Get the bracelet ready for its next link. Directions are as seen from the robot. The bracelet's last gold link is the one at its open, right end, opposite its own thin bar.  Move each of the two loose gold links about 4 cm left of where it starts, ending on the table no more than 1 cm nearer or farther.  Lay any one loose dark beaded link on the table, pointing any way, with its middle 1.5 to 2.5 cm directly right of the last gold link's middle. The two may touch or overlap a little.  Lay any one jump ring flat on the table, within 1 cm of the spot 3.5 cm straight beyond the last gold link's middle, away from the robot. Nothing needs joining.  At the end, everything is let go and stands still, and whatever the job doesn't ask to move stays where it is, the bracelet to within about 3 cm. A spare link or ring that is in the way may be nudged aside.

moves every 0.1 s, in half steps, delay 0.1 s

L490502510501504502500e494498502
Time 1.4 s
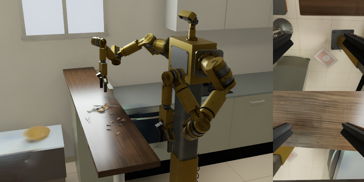C520 R434702793498600498460501592091e457651841 L535703582500600499467501594092e572656556

L460502542507516502500e474494513
L424504578511530504500e452488526
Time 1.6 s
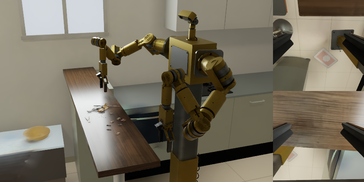C520 R434702793498600498460501592091e457651841 L533704585500600501472499596092e570655558

L393504609513540510500e435480537
L375504628514548514500e425472544
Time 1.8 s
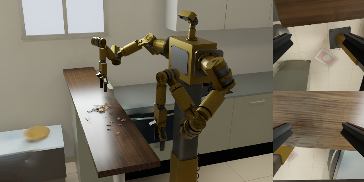C520 R434702793498600498460501592091e457651841 L522705596498600506486493599092e564653561

L361500637509552518500e418464555
L358496634503552520500e416456562
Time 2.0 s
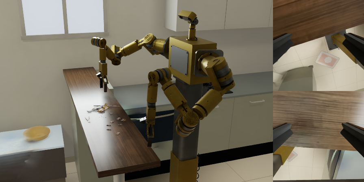C520 R434702793498600498460501592091e457651841 L507706610493599511506489599092e556650566

L358492626499552524500e420450564
L368490608494548525500e432450559
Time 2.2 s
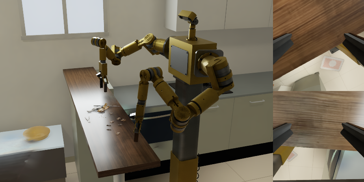C520 R434702793498600498460501592091e457651841 L492706623487598514527490596092e548646572

L386486588493540523500e446452554
L412484566494530518500e460462542
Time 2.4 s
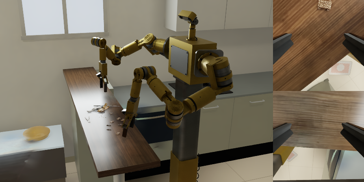C520 R434702793498600498460501592091e457651841 L480705633481597514542496591092e543641577

L444486539494518512500e476474527
L478490517498506507500e490490510
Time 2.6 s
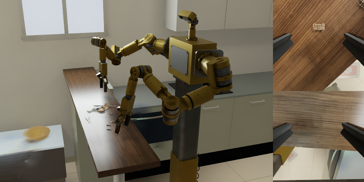C520 R434702793498600498460501592091e457651841 L474704637477596513548500588092e540639580

L495494507
L498496504
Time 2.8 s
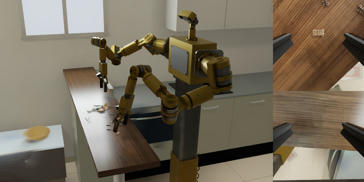C520 R434702793498600498460501592091e457651841 L473704637476596513549501587092e540638581

L497496502
L497496502
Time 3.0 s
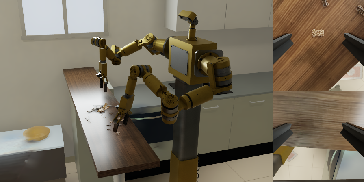C520 R434702793498600498460501592091e457651841 L473704637476596513549500587092e540638581

L498496504
L497498502
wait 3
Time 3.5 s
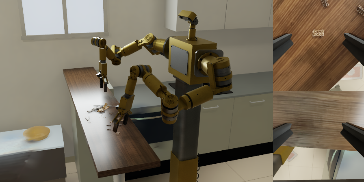C520 R434702793498600498460501592091e457651841 L473704637476596513549500587092e539638581

hold
L494508505e497502505
L482522512500504500500e494506515
L480526513500506500500e495508517
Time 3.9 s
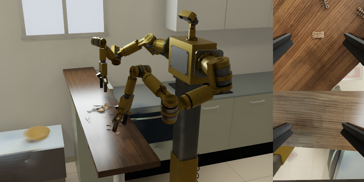C520 R434702793498600498460501592091e457651841 L471705638475596513550501586092e539638582

L491516507e497506510
L500504503
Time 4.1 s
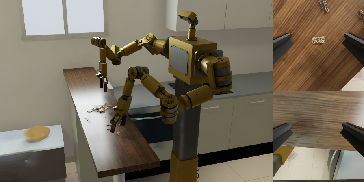C520 R434702793498600498460501592091e457651841 L469707639476596514551501586092e539639583

hold
hold
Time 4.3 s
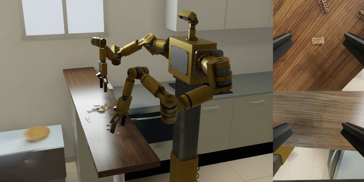C520 R434702793498600498460501592091e457651841 L469707639476596514551501586092e539639583

hold
L501502502500500500460
L501504502500500500460
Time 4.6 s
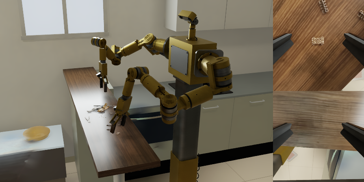C520 R434702793498600498460501592091e457651841 L469707639476596514551501586081e539639583

L503504498500500500460
L502504493502500499479
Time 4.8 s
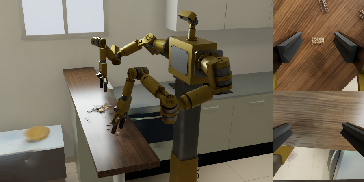C520 R434702793498600498460501592091e457651841 L470707640476596514552501586044e539639583

L501506494
L499506496
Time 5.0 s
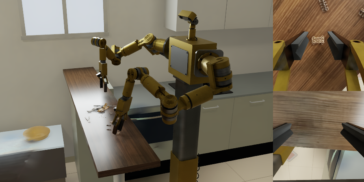C520 R434702793498600498460501592091e457651841 L470708639476596514552500586039e539639583

L500510500
L502512499
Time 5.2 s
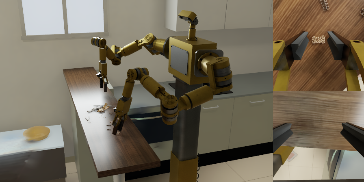C520 R434702793498600498460501592091e457651841 L470708639476596515552500586039e539640583

L502512499
L502506499
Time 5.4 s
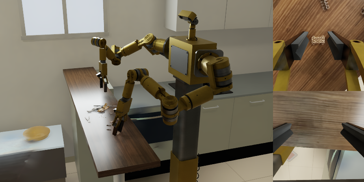C520 R434702793498600498460501592091e457651841 L470709639476596515551500586039e539640583

L500502500499500498482
L500502500499500498482
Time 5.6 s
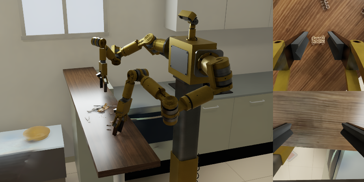C520 R434702793498600498460501592091e457651841 L469709639476596514551500586033e539640583

L500500500500500500488
L500500503
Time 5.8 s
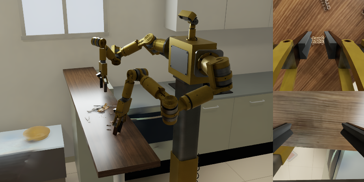C520 R434702793498600498460501592091e457651841 L469709639476596514551500586025e539640583

hold
hold
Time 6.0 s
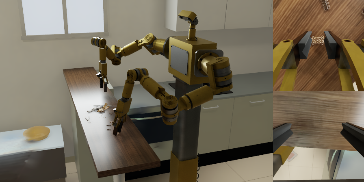C520 R434702793498600498460501592091e457651841 L470709639477596514551500586025e539640583

L501490502500500500506
L501478504
L500478500
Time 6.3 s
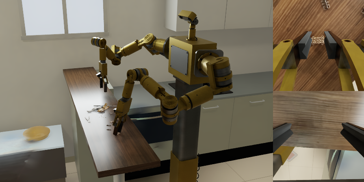C520 R434702793498600498460501592091e457651841 L470708639477596514551500586025e539639583

L499482493
L499490493
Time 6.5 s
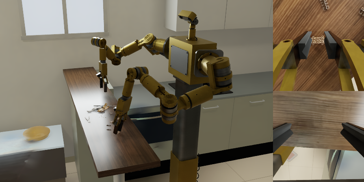C520 R434702793498600498460501592091e457651841 L470706638477596514551500586025e539638583

L500496497
hold
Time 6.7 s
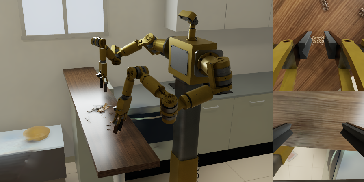C520 R434702793498600498460501592091e457651841 L470706638477596514552500586025e539638583

hold
hold
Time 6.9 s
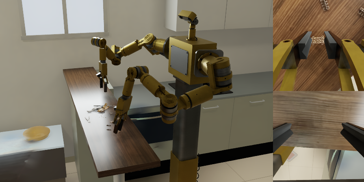C520 R434702793498600498460501592091e457651841 L470706638477596514552500586025e539638582

hold
L504502489
L508506478
L509508473
